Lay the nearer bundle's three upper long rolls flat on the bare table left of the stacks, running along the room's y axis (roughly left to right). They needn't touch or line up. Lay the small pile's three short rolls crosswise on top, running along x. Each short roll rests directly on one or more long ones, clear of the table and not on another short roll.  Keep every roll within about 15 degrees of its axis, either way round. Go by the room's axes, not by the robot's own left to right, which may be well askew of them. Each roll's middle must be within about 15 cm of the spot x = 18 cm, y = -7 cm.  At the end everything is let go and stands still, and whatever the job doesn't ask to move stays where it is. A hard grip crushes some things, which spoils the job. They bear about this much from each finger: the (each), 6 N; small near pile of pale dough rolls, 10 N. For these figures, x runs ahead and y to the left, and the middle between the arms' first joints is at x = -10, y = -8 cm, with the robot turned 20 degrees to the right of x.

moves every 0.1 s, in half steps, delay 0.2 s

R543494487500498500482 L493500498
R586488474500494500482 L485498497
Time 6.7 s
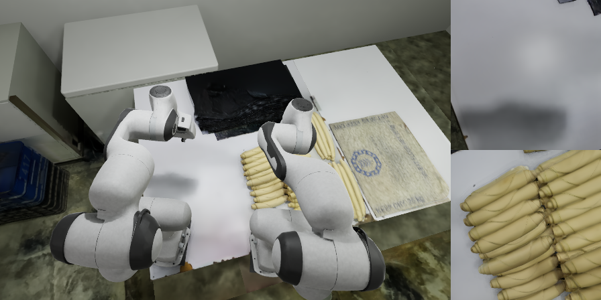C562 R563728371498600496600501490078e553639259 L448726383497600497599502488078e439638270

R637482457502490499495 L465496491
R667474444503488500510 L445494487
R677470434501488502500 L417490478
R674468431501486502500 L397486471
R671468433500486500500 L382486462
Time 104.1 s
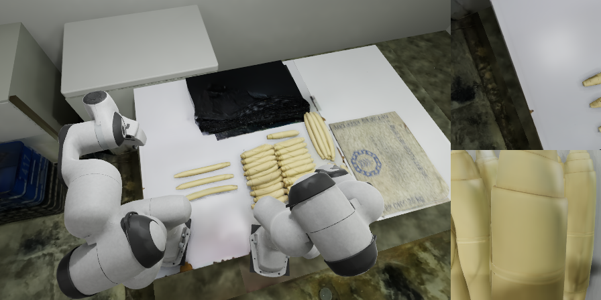C562 R605771330471594515519521404034e558633280 L402721371497600497599502488078e442642263

R432504670500420503500
R421510673497414502500
R403516659495414504500
R388518645496414505500
R366518621496420505500
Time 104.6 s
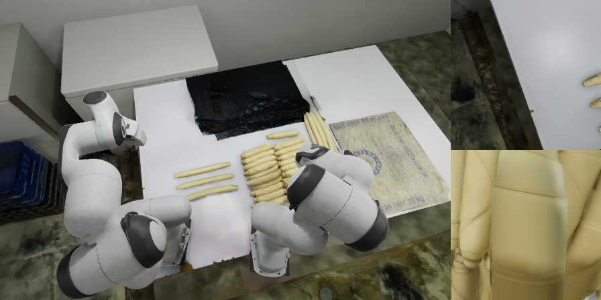C562 R591768357469595501560520423034e561633290 L402721371497600497599502488078e442642263

R349516602499424506500
R334514573499432506500
R325512552501438507500
R319512524501446507500
R317510508501452507500
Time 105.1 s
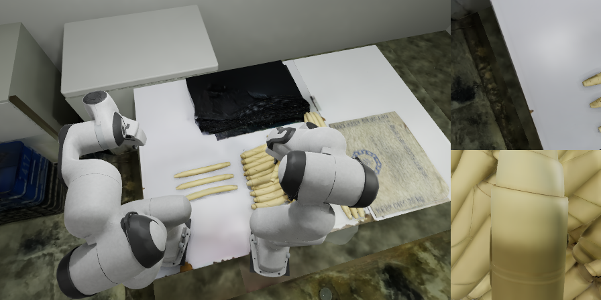C562 R563770373474595485589518458034e559633303 L402721371497600497599502488078e442642263

R315510494501458507500
R315510484501464507500
R313512478501468504500
R313514478501470504500
R310514478501470504500
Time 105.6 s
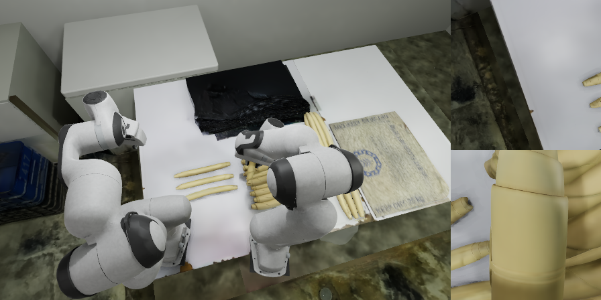C562 R530770370477595477597520485034e552634305 L402721371497600497599502488078e442642263

R307516480501470504500
R306518481499470506500
R303520481499470506500
R301524482496472505500
R300528480496472505500
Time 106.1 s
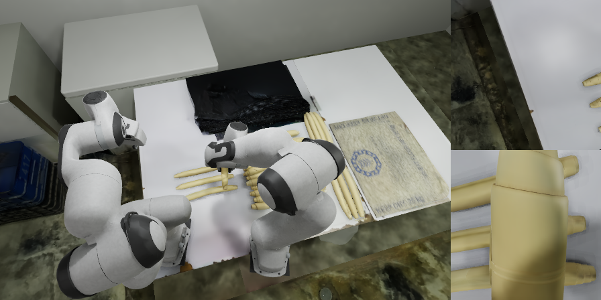C562 R497770363483595474598519506034e544635308 L402721371497600497599502488078e442642263

R324552485498474504500
R345574489498476504500
R388594496497484502500
R421604503497490502500
R451596508497494502500
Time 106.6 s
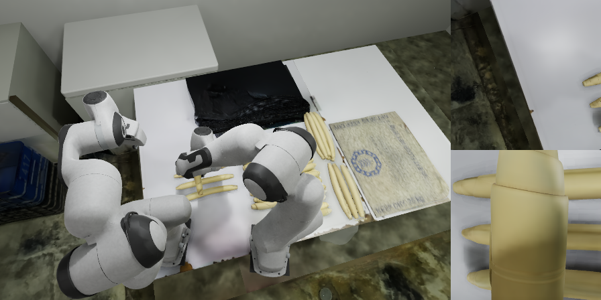C562 R467777357487595471595520523034e533641320 L402721371497600497599502488078e442642263

R467584510
R476564511
R480550510
R483538511
R483532511
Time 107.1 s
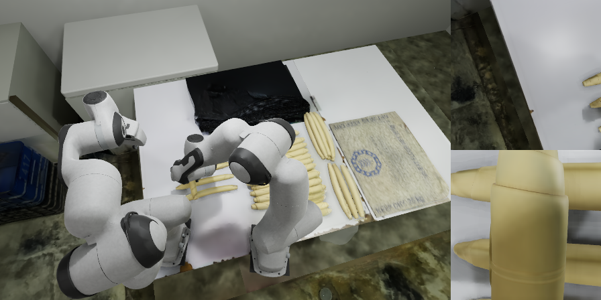C562 R464789357487594469595521523034e527648330 L402721371497600497599502488078e442642263

R485524509
R483520508
R483518508
R485516507
R485516507
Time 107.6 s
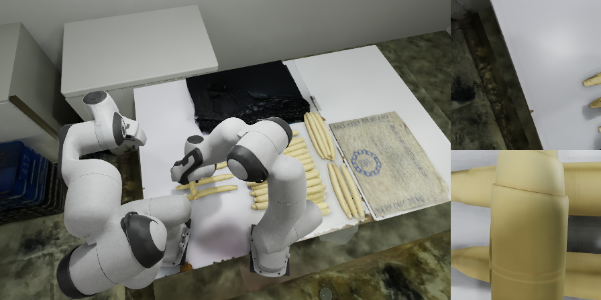C562 R463791357487594469595521523034e526650332 L402721371497600497599502488078e442642263

R486516508
R488516507501498502511
R491514505500498500511
R495508504498498501507
R498504501
hold
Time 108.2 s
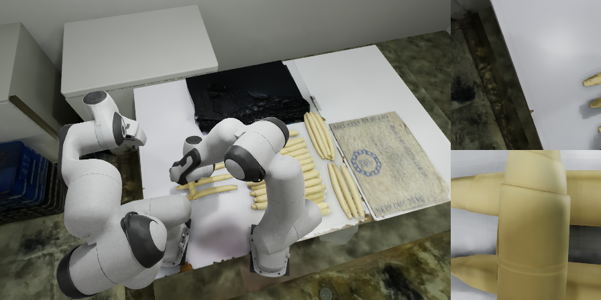C562 R461793358487594470595521524046e524652333 L402721371497600497599502488078e442642263

R503496500
R504496499
R504496499
R504496499
R504496499
R504496499
R503496498
R503496498
R502496496
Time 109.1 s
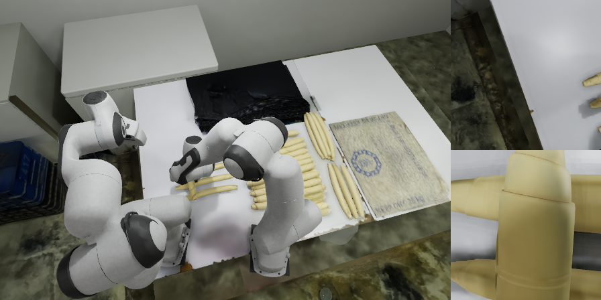C562 R461793359487594470595521524046e524652334 L402721371497600497599502488078e442642263

R501496494
R501496494
R501496494
R501496494
R502496496
R502496496
R502496499
R502496499
R503476500
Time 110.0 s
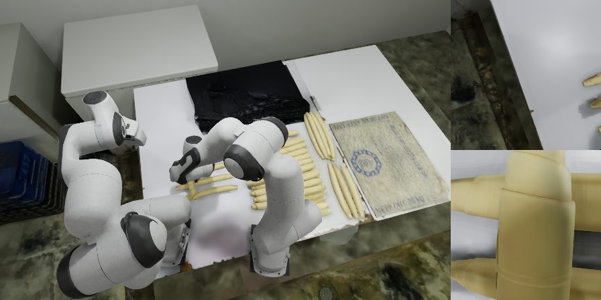C562 R461793358486594469595521524046e525651333 L402721371497600497599502488078e442642263

R504456502
R508424507
R513396510
R550376519503508500500
R585366525503514500500
R636396529504522502500
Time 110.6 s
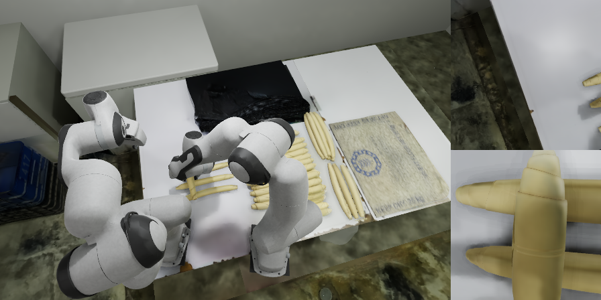C562 R462781360486594468595522523046e530646326 L402721371497600497599502488078e442642263

R673428530504526502500
R693464530504530502500
R700486530501532502500
R694494529501532502500
R689494531500532503500
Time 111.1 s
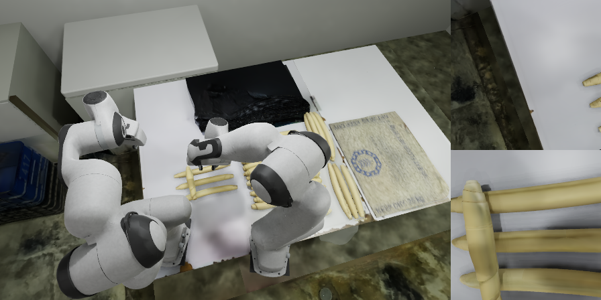C562 R491767366479594472597524508046e543636310 L402721371497600497599502488078e442642263

R683492533501532504500
R681488534501534504500
R681488534502534503500
R681488534502532503500
R684488532501530502500
